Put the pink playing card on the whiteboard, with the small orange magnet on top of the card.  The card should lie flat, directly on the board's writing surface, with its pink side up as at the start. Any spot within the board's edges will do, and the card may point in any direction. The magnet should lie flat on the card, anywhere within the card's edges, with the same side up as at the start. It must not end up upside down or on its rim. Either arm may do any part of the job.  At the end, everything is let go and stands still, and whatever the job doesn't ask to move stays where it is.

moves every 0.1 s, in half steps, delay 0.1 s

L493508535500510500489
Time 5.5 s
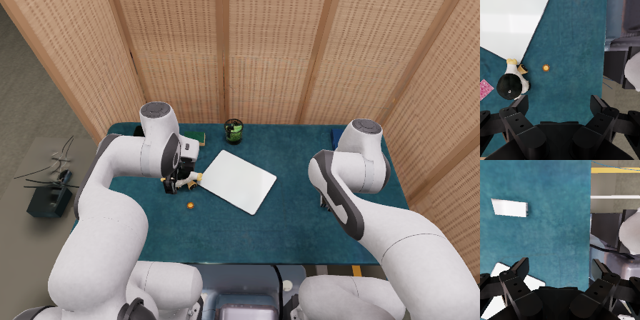C555 R579713364499600493495493400085e574623251 L454707376499600501495501400085e449624256

L484514569500518500489
L475528611497530500492
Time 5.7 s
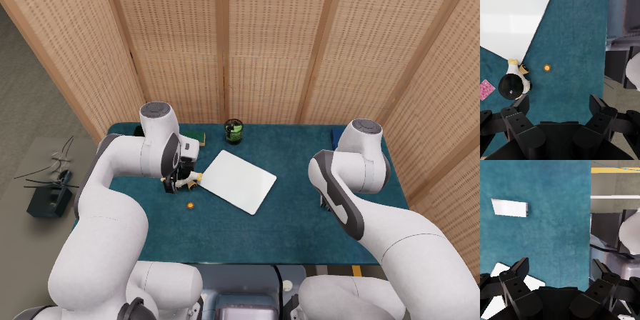C555 R579713364499600493495493400085e574623251 L454707377499600503493503400078e449623257

L468540638494538499500
L466552655491542502500
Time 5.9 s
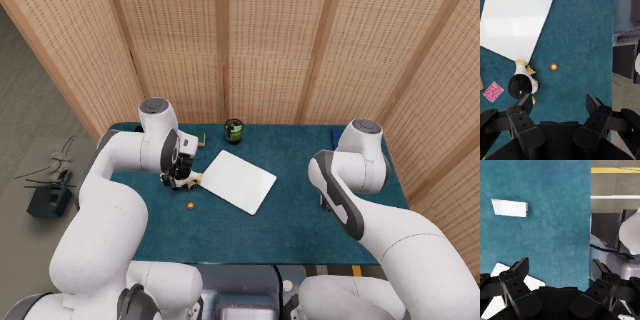C555 R579713364499600493495493400085e574623251 L453708384499600505486504401074e449621263

L467560664491544502500
L471568666491544502500
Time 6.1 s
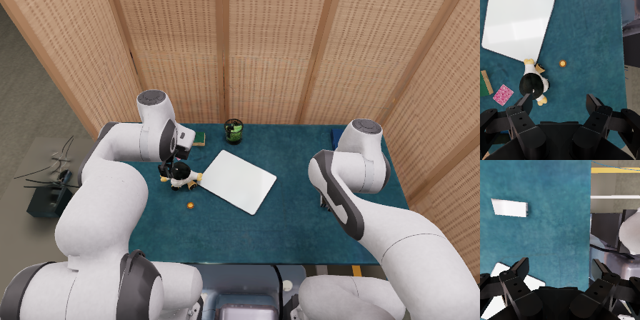C555 R579713364499600493495493400085e574623251 L450710394500600505477504403074e448617275

L473572665491544502500
L473576662492544503500
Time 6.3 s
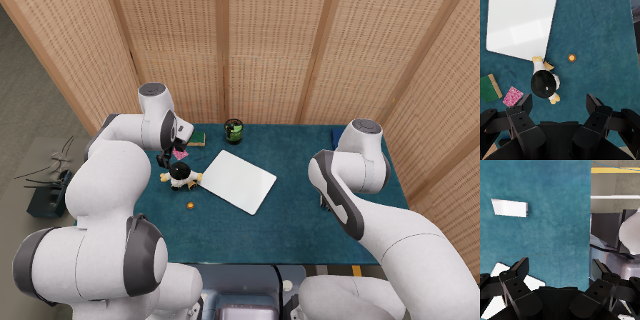C555 R579713364499600493495493400085e574623251 L447715405500600504467503406074e448615288

L474580659494544502500
L476590655493544500500
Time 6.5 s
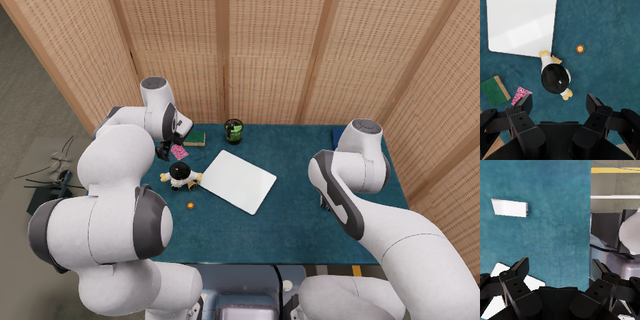C555 R579713364499600493495493400085e574623251 L445719416499600503457502410074e449616301

L478596651494544499500
L477608644494544499500
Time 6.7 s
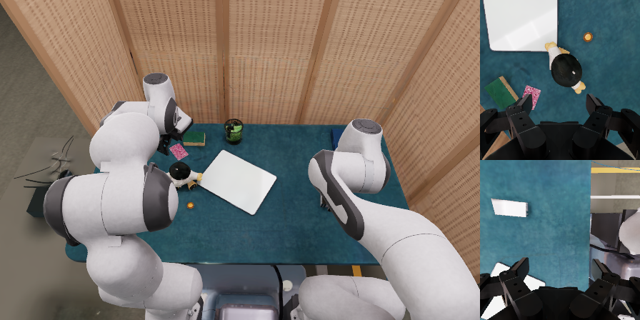C555 R579713364499600493495493400085e574623251 L443725426498600502447501415074e449618313

L478616638496544498500
L477628627496544498500
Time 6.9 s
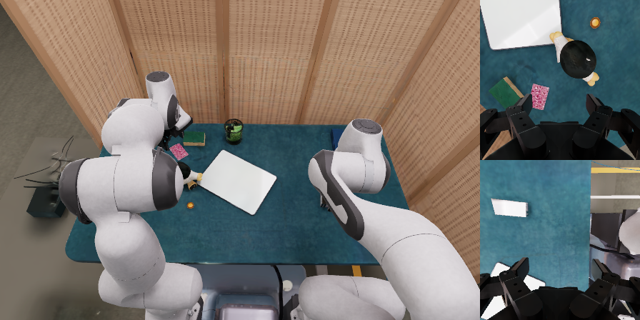C555 R579713364499600493495493400085e574623251 L441732435498600502438500421074e450622325

L478636618496544498500
L482646603496536498500
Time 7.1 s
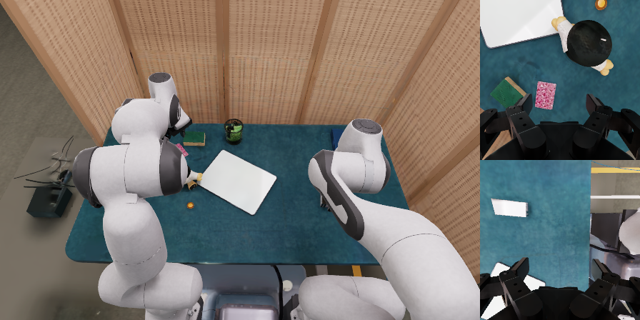C555 R579713364499600493495493400085e574623251 L440740443498600501430500429074e450627335

L488654591498526497500
L494656572499516496500
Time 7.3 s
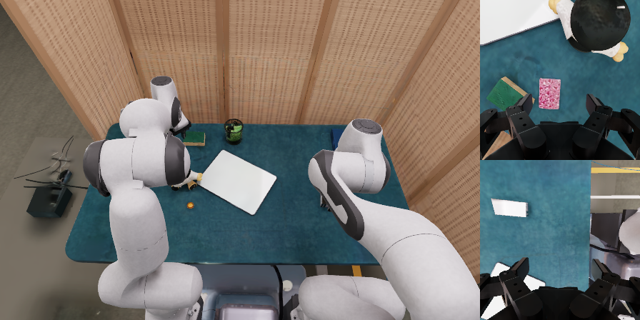C555 R579713364499600493495493400085e574623251 L438750449498600500424499435074e450633344

L497656557499510496500
L500632540499506496500
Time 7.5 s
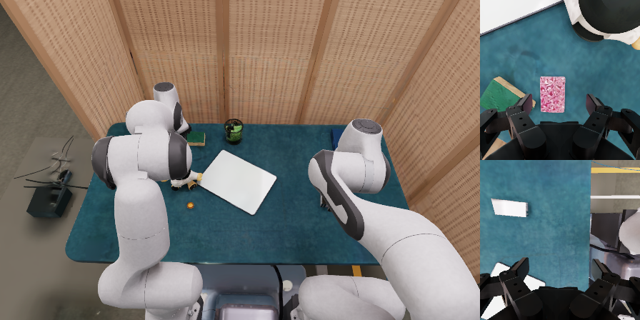C555 R579713364499600493495493400085e574623251 L437761453498600500422498438074e449639351

L501608532
L503566525
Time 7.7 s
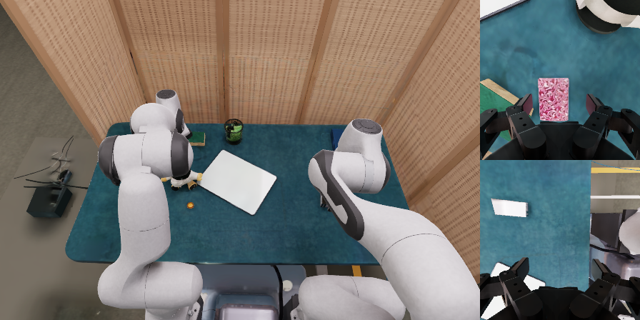C555 R579713364499600493495493400085e574623251 L437771455498600500421498439074e449645356

L503534520
L505512516
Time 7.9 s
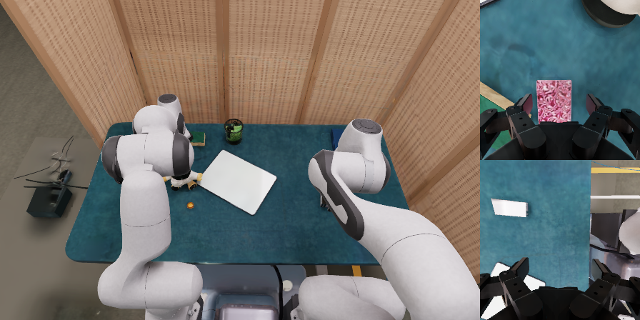C555 R579713364499600493495493400085e574623251 L437776456498600499421498439074e448648359

L504504512
L503506508
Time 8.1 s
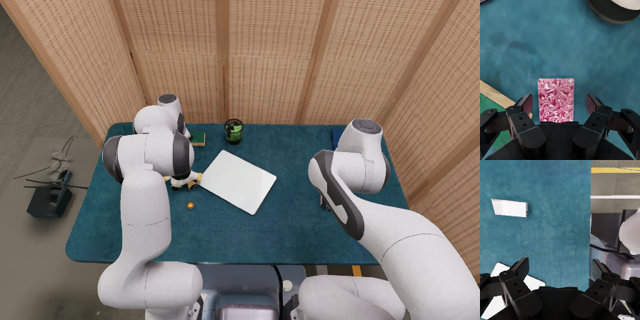C555 R579713364499600493495493400085e574623251 L437776457498600500421499439074e448649359

L501510502
L502510499
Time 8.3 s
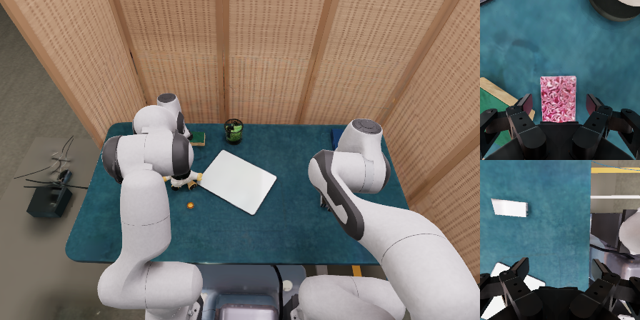C555 R579713364499600493495493400085e574623251 L437776458499600501420500440074e448649359

L500508497
L502504499
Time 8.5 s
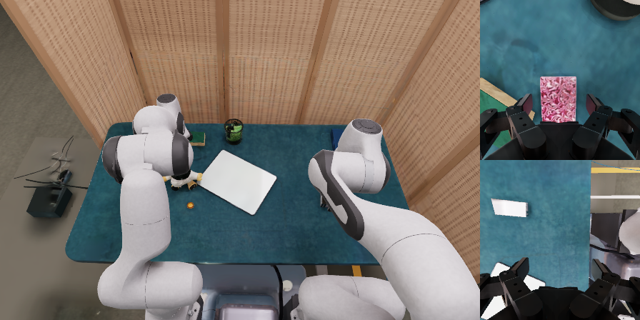C555 R579713364499600493495493400085e574623251 L437777458500600500420500440074e448650360

hold
hold
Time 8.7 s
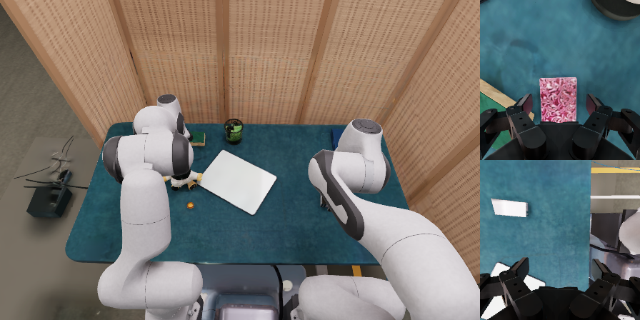C555 R579713364499600493495493400085e574623251 L437778458500600500420500440074e448650360

L500496497
L500496497
L500498497
L500498497
L500498497
L500498497
L500498497
L502506496500498500500
L502516496500496500500
L502522496
L502528496
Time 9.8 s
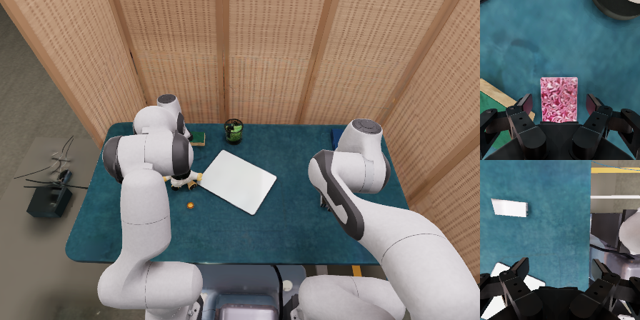C555 R579713364499600493495493400085e574623251 L437778458500600500420500440074e448650360

L500528497
L501524502
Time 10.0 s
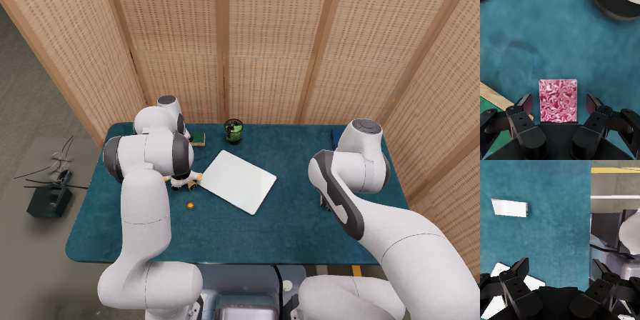C555 R579713364499600493495493400085e574623251 L437780457500600499420500439074e448651361

L501518504
L500512507
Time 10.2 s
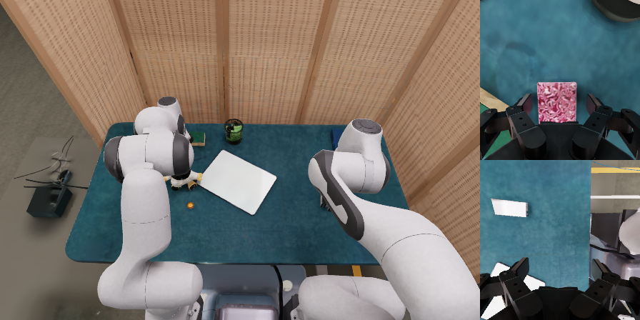C555 R579713364499600493495493400085e574623251 L437781457500600498420499439074e448651361

L502508509
L502506509
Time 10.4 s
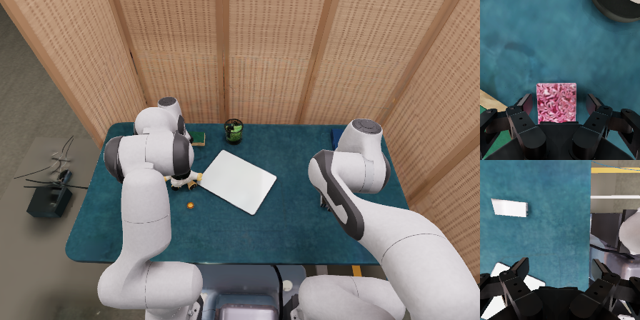C555 R579713364499600493495493400085e574623251 L437781457500600498420499439074e448652361

L502506509
L500508507
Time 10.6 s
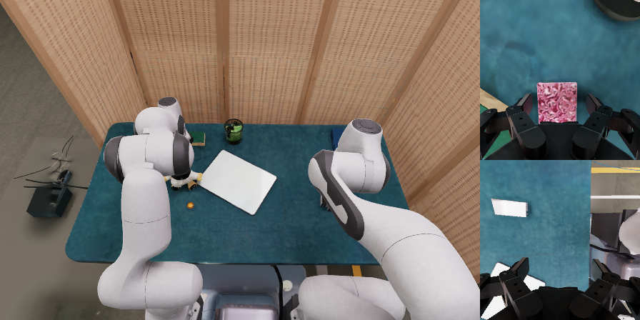C555 R579713364499600493495493400085e574623251 L437781457500600499420499439074e448652361

L500506503
L500504500
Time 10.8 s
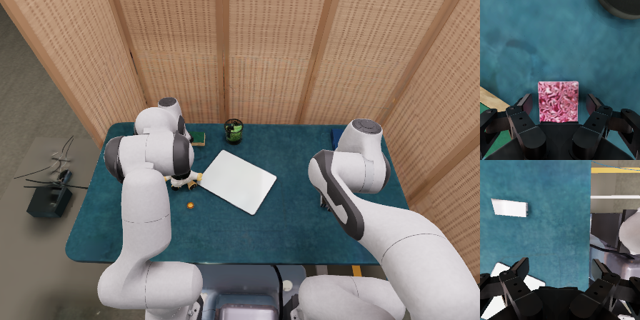C555 R579713364499600493495493400085e574623251 L437782458500600500421500439074e448652361

L500498500500498500460
L500490500500500500460
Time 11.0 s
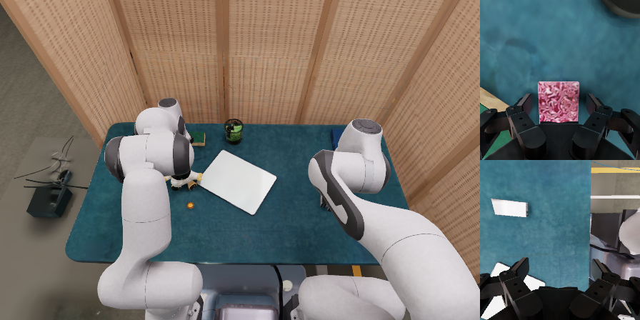C555 R579713364499600493495493400085e574623251 L437782458500600500421500438073e448652362

L500490500500500500460
L503492500500500500460
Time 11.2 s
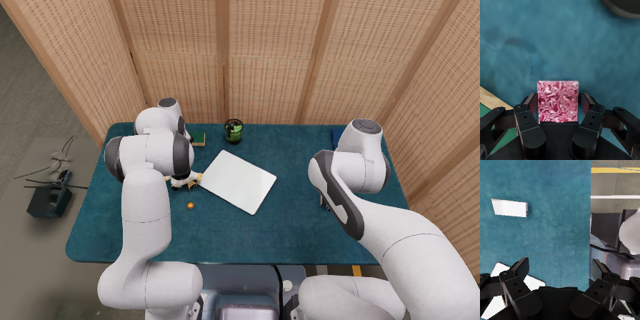C555 R579713364499600493495493400085e574623251 L437782458500600500422500438057e448652361

L504496499498502501460
L503498498498502501460
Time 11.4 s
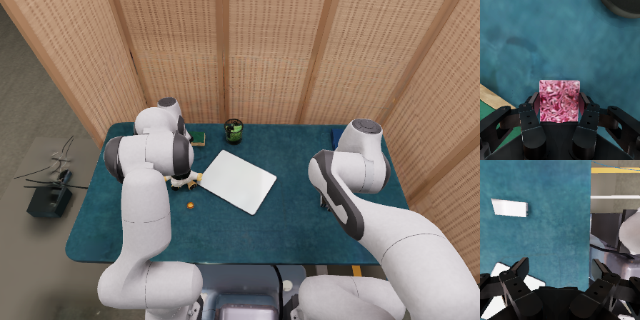C555 R579713364499600493495493400085e574623251 L437781458500600500422500438052e448652361

L502488499498502501460
L500478497
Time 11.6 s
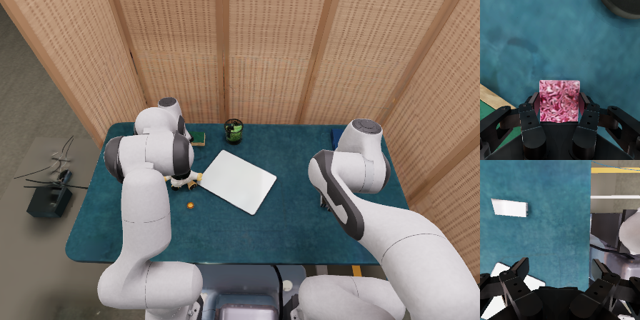C555 R579713364499600493495493400085e574623251 L437781458500600501422500438052e448652361

L500464497
L499448496
L500452493
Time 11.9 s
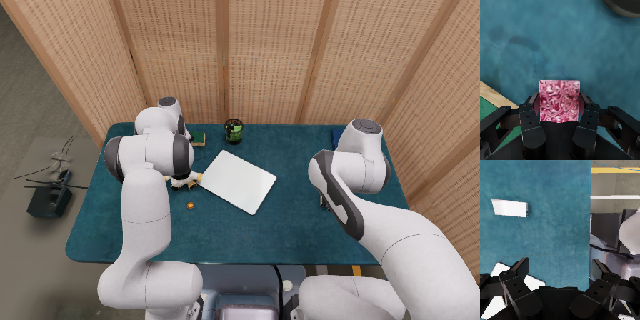C555 R579713364499600493495493400085e574623251 L437780459500600501422501438052e448652361

L500460490
L499472486
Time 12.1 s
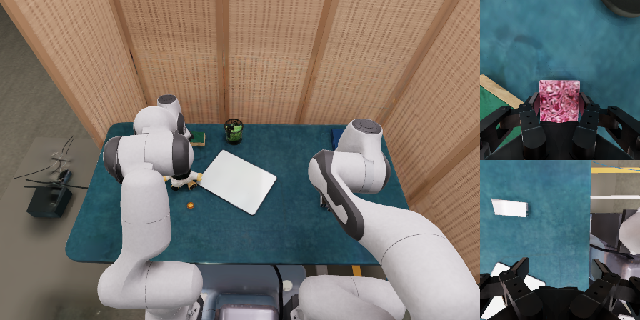C555 R579713364499600493495493400085e574623251 L437778460500600502422501438052e448651360

L500482483
L500488483
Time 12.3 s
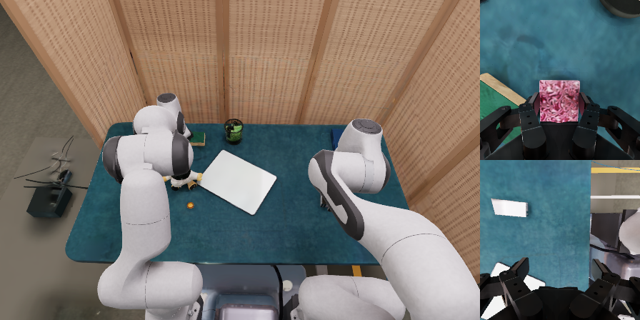C555 R579713364499600493495493400085e574623251 L437776460500600502422502438052e448650360

L500488483
L499488486
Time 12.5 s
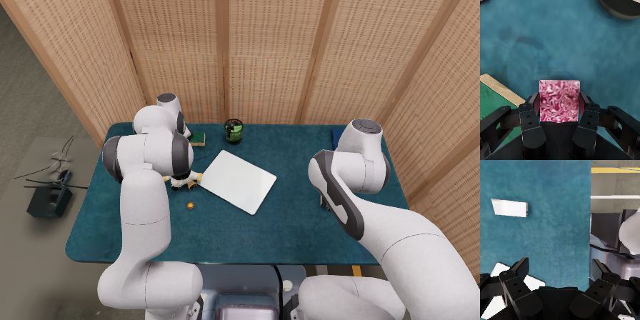C555 R579713364499600493495493400085e574623251 L438776459500600501422501438052e448650360

L497488490
L497492492
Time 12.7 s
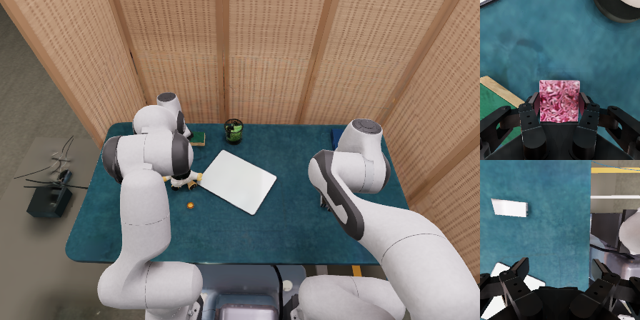C555 R579713364499600493495493400085e574623251 L438776459500600500421500438052e448649360

L497496492
L498500494
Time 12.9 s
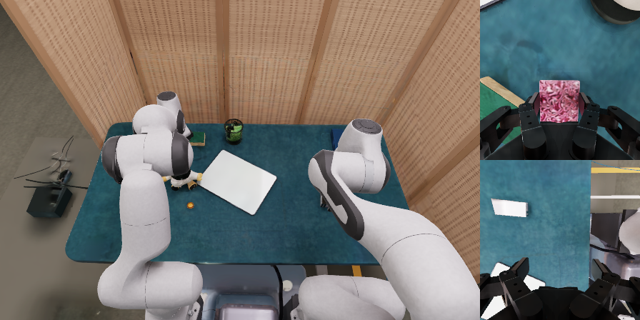C555 R579713364499600493495493400085e574623251 L438775458500600500421500439052e448649359

L496502495
hold
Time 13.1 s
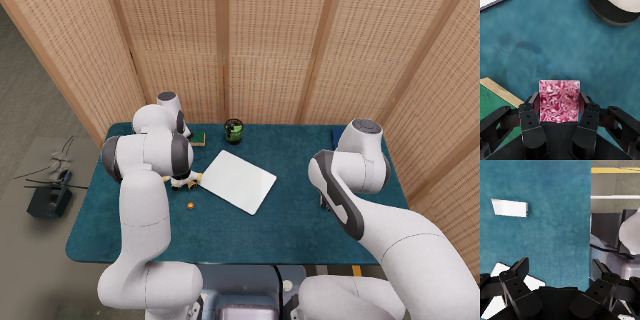C555 R579713364499600493495493400085e574623251 L438775458500600500421500439052e448648359

hold
hold
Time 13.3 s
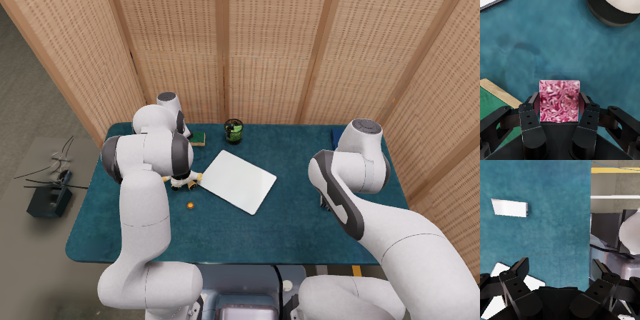C555 R579713364499600493495493400085e574623251 L437775457500600499421499439052e448648359

L501500504
L501500504
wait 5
L524484502
L550466500
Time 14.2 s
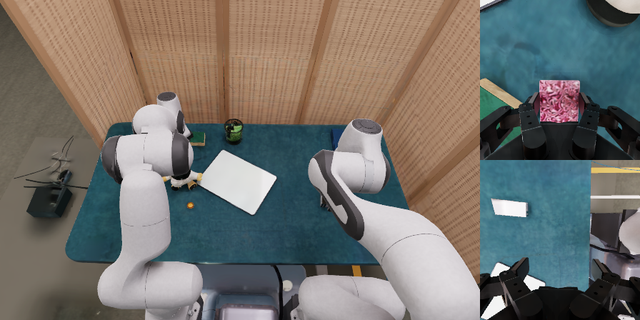C555 R579713364499600493495493400085e574623251 L438775457499600499421499439052e448648359

L590458490
L623458478
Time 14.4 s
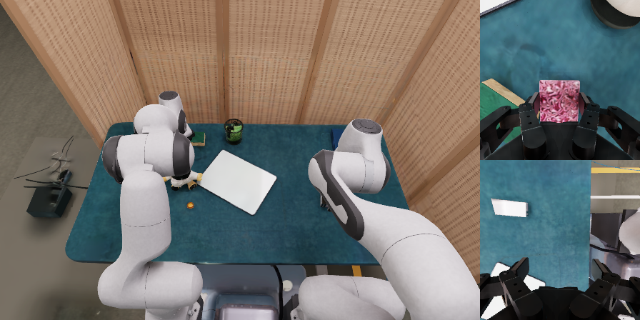C555 R579713364499600493495493400085e574623251 L441773458499600500421500438052e450647358

L642468457
L647478443
